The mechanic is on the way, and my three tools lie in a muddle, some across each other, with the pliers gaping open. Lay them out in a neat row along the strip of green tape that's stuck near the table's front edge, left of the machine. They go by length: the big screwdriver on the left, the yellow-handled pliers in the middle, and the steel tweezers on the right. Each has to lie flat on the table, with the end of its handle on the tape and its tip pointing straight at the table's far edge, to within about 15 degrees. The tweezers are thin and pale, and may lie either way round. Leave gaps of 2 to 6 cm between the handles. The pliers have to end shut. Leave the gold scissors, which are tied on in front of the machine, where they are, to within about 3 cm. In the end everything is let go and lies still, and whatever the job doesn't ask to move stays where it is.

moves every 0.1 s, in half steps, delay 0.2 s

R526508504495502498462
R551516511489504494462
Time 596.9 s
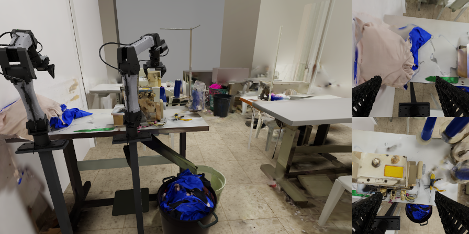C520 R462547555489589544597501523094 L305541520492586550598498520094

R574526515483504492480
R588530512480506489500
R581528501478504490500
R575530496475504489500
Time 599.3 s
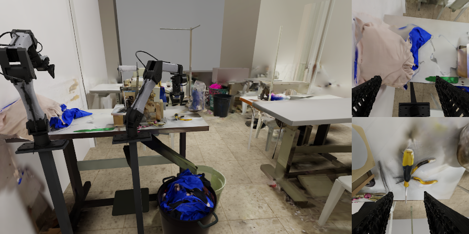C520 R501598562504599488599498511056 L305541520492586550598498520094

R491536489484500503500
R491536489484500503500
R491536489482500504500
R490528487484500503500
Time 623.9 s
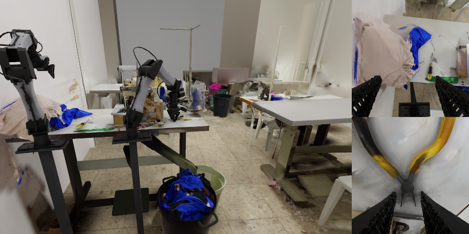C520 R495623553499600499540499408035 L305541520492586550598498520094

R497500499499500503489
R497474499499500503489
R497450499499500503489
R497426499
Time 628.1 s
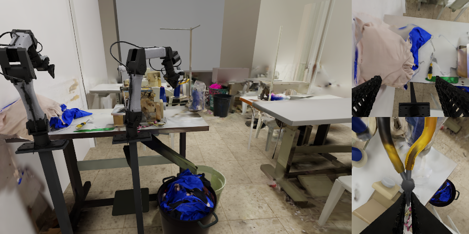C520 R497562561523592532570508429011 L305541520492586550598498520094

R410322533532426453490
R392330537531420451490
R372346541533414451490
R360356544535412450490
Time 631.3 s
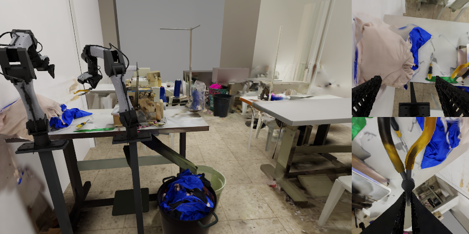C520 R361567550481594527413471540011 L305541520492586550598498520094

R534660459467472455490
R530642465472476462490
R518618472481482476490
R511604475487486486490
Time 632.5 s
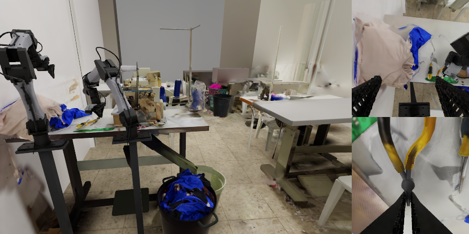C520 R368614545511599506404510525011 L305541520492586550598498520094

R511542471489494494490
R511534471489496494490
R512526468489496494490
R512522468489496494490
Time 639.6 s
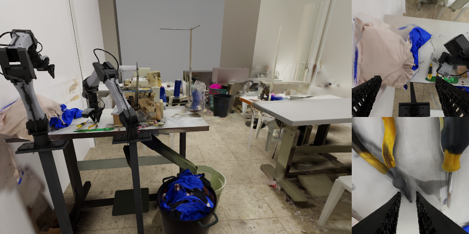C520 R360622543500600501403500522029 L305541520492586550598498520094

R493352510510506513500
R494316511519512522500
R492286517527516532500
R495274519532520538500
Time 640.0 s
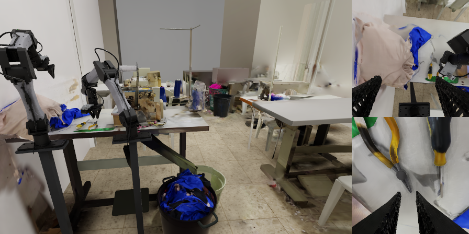C520 R359613544500600501403500524029 L305541520492586550598498520094

R499276522533524540500
R509286525533528540500
R517294528533530540500
R532296534536534543500
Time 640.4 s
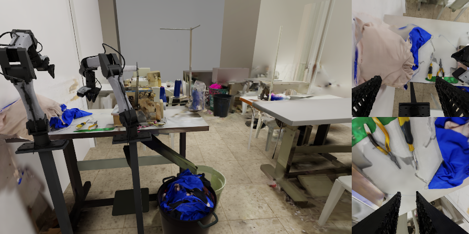C520 R356583546483597515407479529029 L305541520492586550598498520094

R545292543540538546500
R560288552544544551500
R567284558547546553500
R574286559549548557500
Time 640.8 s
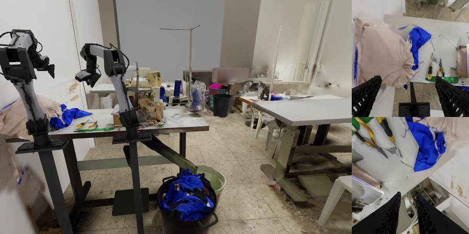C520 R357557550468590530417457537029 L305541520492586550598498520094

R576284563553548562500
R588286566552550564500
R596282569551552567500
R620292570546558565500
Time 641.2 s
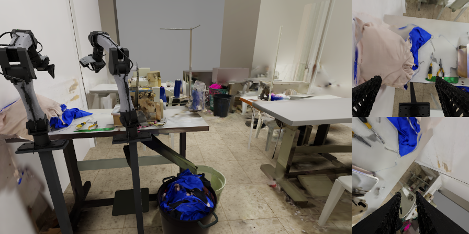C520 R366534557458576550437436545029 L305541520492586550598498520094

R639308563540562561500
R657344549532564554500
R667370538525564546500
R673400527520564539500
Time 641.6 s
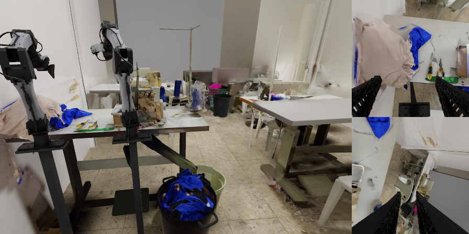C520 R385514570462559571468420550029 L305541520492586550598498520094

R675414521518564536500
R674440518514564533500
R673446511516564532500
R670460504518562536500
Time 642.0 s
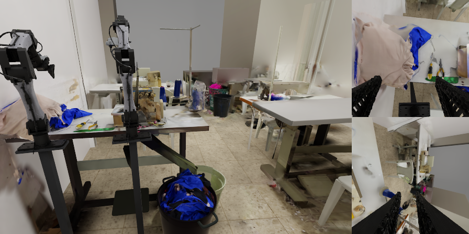C520 R413506578482554582500416555029 L305541520492586550598498520094

R669476496519560538500
R657498484515556539500
R646500480518552540500
R627512471513548540500
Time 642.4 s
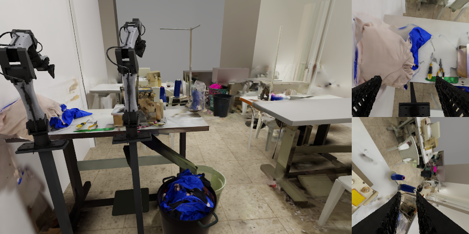C520 R443513579503560580531423556029 L305541520492586550598498520094

R618524466511546539500
R608538462505544537500
R607548460502544534500
R601558460503544531500
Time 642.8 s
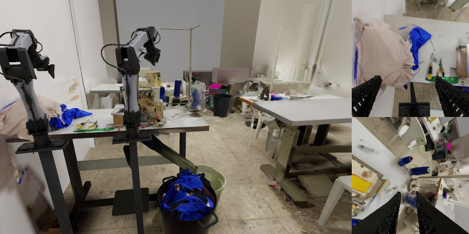C520 R465528573512570570562440550029 L305541520492586550598498520094

R593570459500544530500
R576586460501540528500
R567588464504538524500
R547598468510532524500
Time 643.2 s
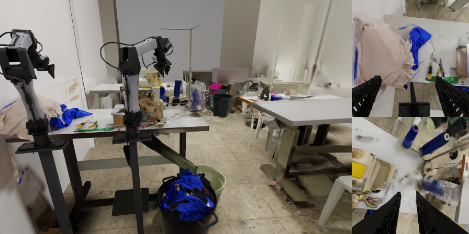C520 R481548564511583555584463539029 L305541520492586550598498520094

R534596472516526521500
R518596477520522520500
R512594482522518516500
R509588492523514514500
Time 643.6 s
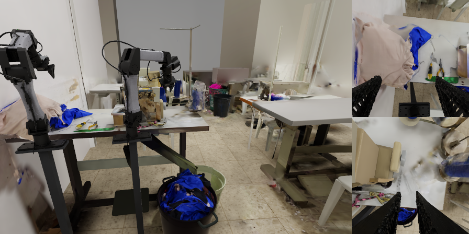C520 R485575554500590543596488526029 L305541520492586550598498520094

R508582499525514511500
R508572509526512504500
R506572515525510502500
R508564518522508501500
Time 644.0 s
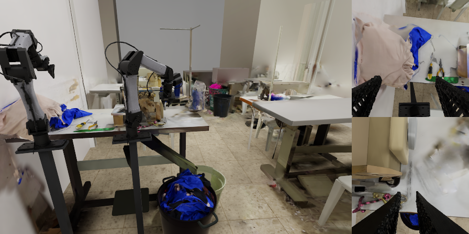C520 R481596546488590541598505518029 L305541520492586550598498520094

R512558523522508499500
R522530525520506496500
R526506526520506491500
R532486528519504487500
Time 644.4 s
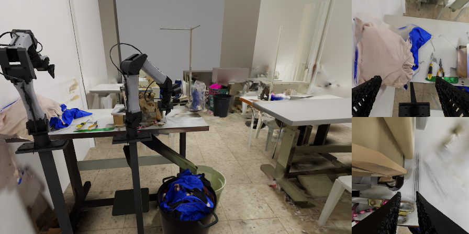C520 R477610544483589542598512515029 L305541520492586550598498520094

R528484523517504488500
R523486518516504491500
R522486515514502492500
R519486513512502493500
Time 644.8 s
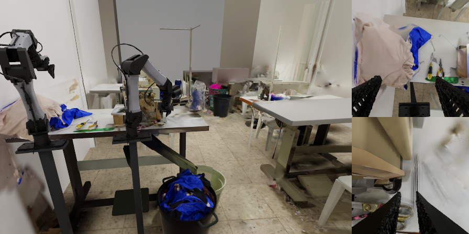C520 R478611546484588545598510515029 L305541520492586550598498520094

R516486511510502493500
R508488508507500495500
R504490505
R503492501
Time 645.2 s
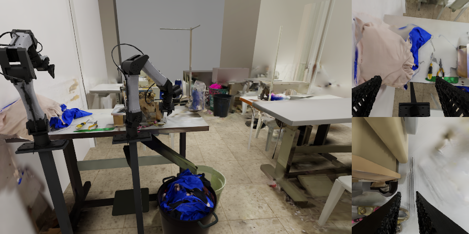C520 R480611547486586549599508514029 L305541520492586550598498520094

R500492500
R500494500
hold
hold
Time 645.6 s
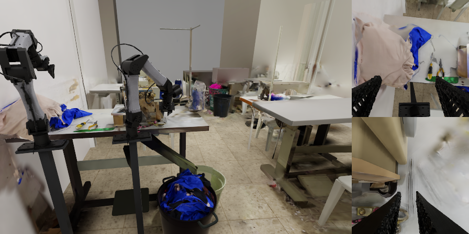C520 R480610548487586550599507514029 L305541520492586550598498520094

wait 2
R499518498
R497532499
R500530500
R501534502
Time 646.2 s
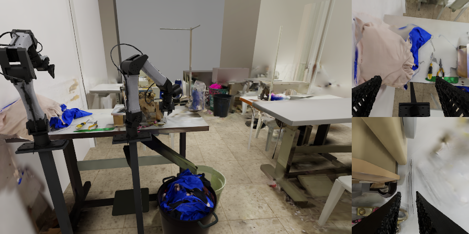C520 R480610548488585551599506514029 L305541520492586550598498520094

R502538505
R501546502
R498540501
R499534503
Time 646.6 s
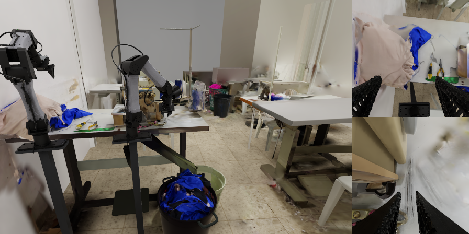C520 R480613548489585551599505514029 L305541520492586550598498520094

R499532503498502501500
R498536501
R496538500
R498536501
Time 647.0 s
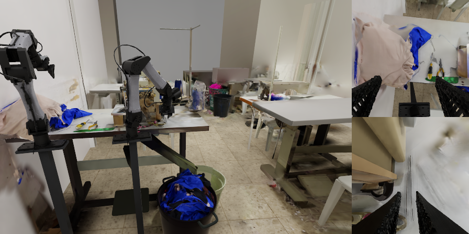C520 R480616548489585552599504514029 L305541520492586550598498520094

R499530503
R498526501
R498522501
R496522500495500504500
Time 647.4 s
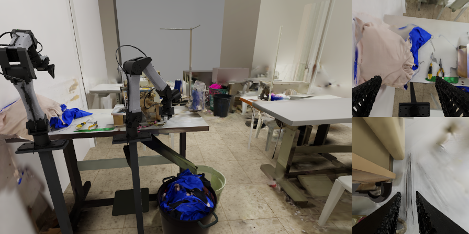C520 R480618548490585552599504513029 L305541520492586550598498520094

R495522498495500504500
R495522498493500505500
R497518497495500502500
R499510498
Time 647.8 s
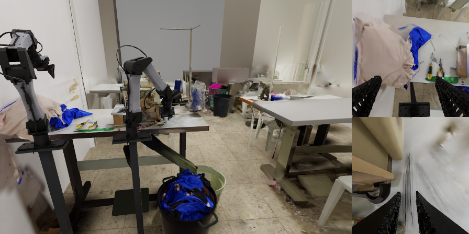C520 R481619548489585552599505513029 L305541520492586550598498520094

hold
hold
hold
hold
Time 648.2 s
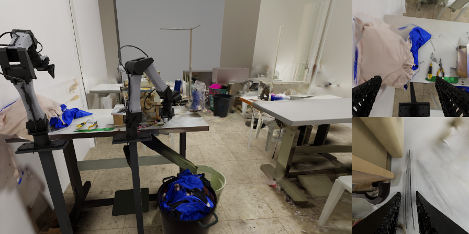C520 R480621548488585551599506512029 L305541520492586550598498520094

R499504498498500501479
R499504498498500501479
R499504498497500499490
hold
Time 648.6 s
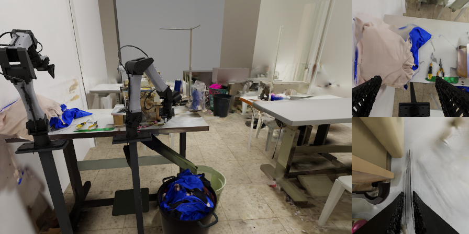C520 R480621548488585551599506512015 L305541520492586550598498520094

R505478498
R513452494
R517430495497500499505
R523410497
R519422498
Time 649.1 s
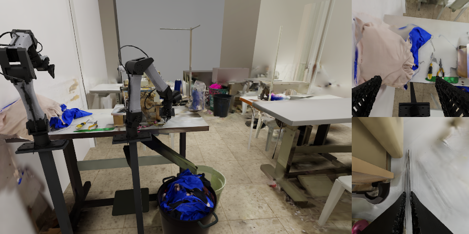C520 R481620548488586550599507512012 L305541520492586550598498520094

R513442494
R507464490
R505470491
R509468496505498496500
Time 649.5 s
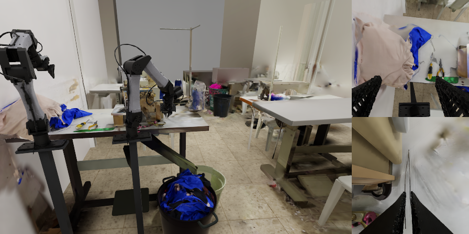C520 R482613548488586549599507512012 L305541520492586550598498520094

R512466497507498495500
R512468501507498495500
R509474505507498495500
R502486505
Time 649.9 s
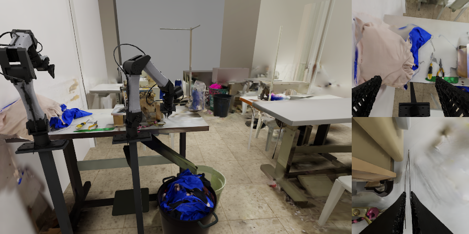C520 R482612547488586549599507512012 L305541520492586550598498520094

R498498501
hold
hold
hold
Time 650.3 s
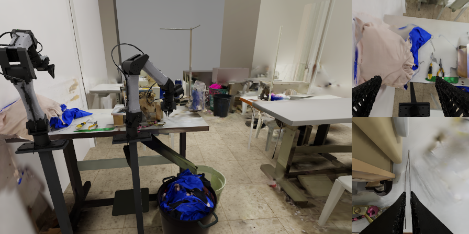C520 R483609547489586550599505513012 L305541520492586550598498520094

hold
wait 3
R508470503502500499500
R517440504500500496500
R529390511501500488500
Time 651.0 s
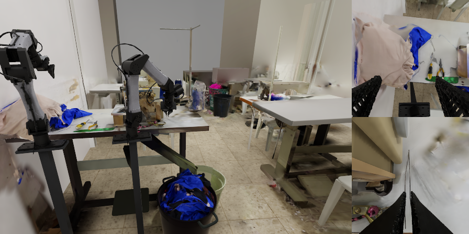C520 R483609547489586550599505513012 L305541520492586550598498520094

R534356513504500483500
R524342520502504479500
R511346521498510481500
R498356525495514483500
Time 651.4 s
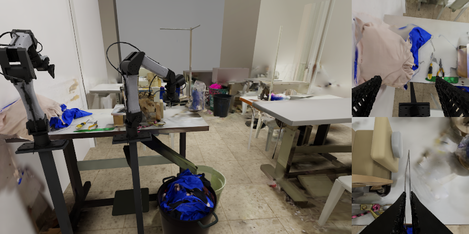C520 R489591552494583555599498513012 L305541520492586550598498520094

R490360533493516484500
R479360536498518486500
R475362537501520488500
R458374538506520493500
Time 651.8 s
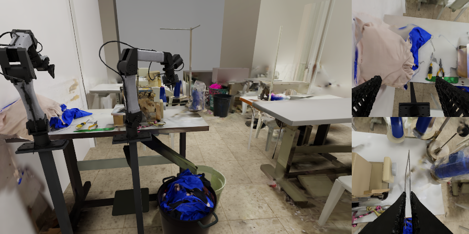C520 R490562559506579561598485511012 L305541520492586550598498520094

R446384541510518498500
R431400546515514504500
R423406549519514509500
R416408552525512511500
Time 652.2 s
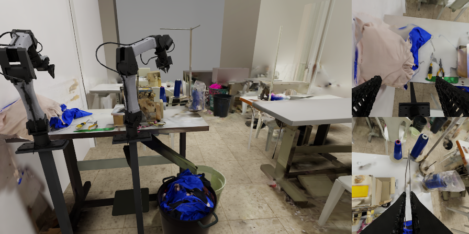C520 R481535566512571570597477507012 L305541520492586550598498520094

R413402556529512511500
R409402555531510510500
R405400557531510510500
R394414551526506515500
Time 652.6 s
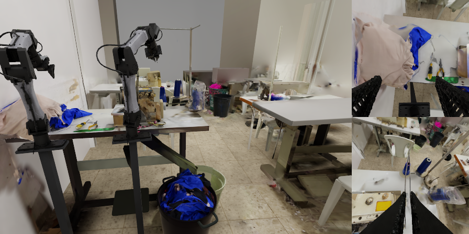C520 R462517572506560580598480507012 L305541520492586550598498520094

R384426544521504517500
R375454529510498522500
R366472517502494523500
R360496505493490525500
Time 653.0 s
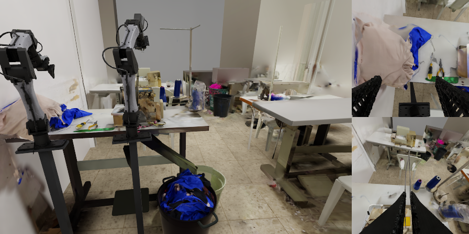C520 R439500576495547588598486513012 L305541520492586550598498520094

R355510498489486525500
R353520494487484525500
R351520493490484526500
R350530492492486526500
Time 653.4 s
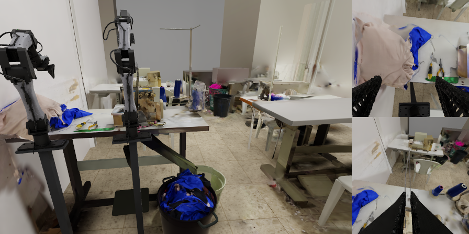C520 R412497573474547585595499530012 L305541520492586550598498520094

R349544490491488524500
R367558482492494521500
R384554470495502519500
R418566462495512513500
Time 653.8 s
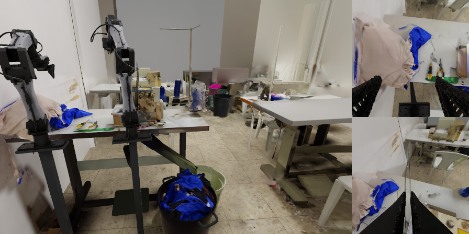C520 R386508565456556570588512546012 L305541520492586550598498520094

R438576459492520508500
R459596461489526500500
R467612464487530495500
R476622465486532493500
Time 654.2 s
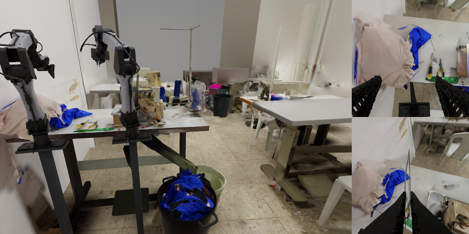C520 R371527553453566559586518548012 L305541520492586550598498520094

R479626463488532492500
R491628465492532491500
R499628468496532491500
R512630473502532490500
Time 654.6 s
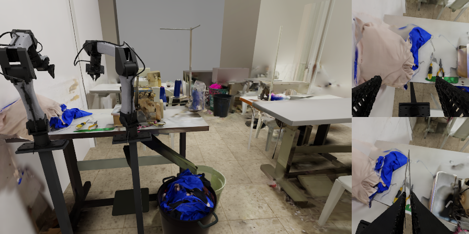C520 R368551541465580549591516539012 L305541520492586550598498520094

R520632476506532489500
R528632479512530488500
R531630482515528489500
R528618490519526494500
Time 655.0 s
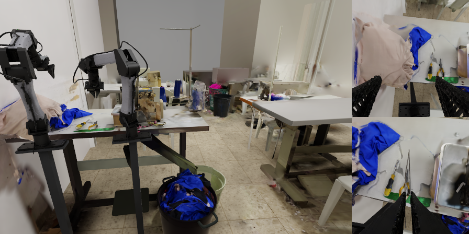C520 R371577531480588542595507530012 L305541520492586550598498520094

R523604497520524496500
R511582510522520501500
R505574517523518503500
R503576521522514501500
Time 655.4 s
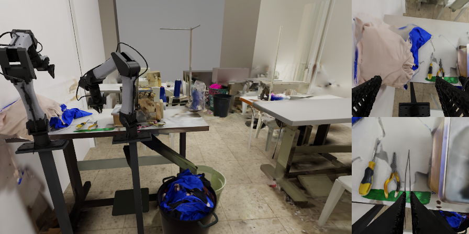C520 R378599524491591541597499523012 L305541520492586550598498520094

R503582521522512499500
R501570522519510498500
R499552522520510500500
R497536523521508502500
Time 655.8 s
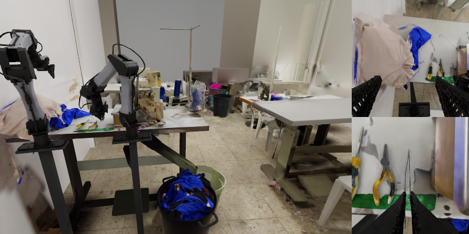C520 R380611524492590543598499519012 L305541520492586550598498520094

R500534520520508500500
R505536517518506496500
R507536516517506495500
R509528516515506495500
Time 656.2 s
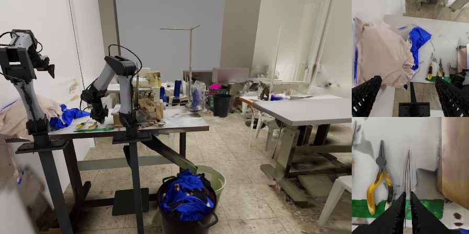C520 R379616524491589544598501518012 L305541520492586550598498520094

R508518514515506495500
R510512513515506495500
R512512512515506494500
R516514511514506492500
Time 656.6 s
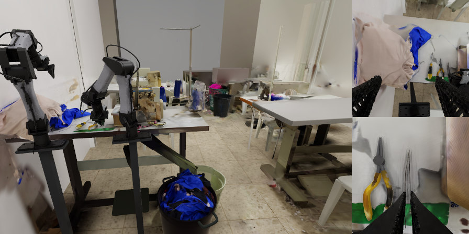C520 R378619525490589545598502518012 L305541520492586550598498520094

R516514511514506492500
R516510511514506492500
R513506510510506493500
R512502508507504495500
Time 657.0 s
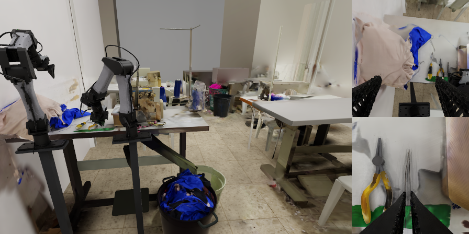C520 R378620525491588547598501517012 L305541520492586550598498520094

R509500505
R505500502
hold
hold
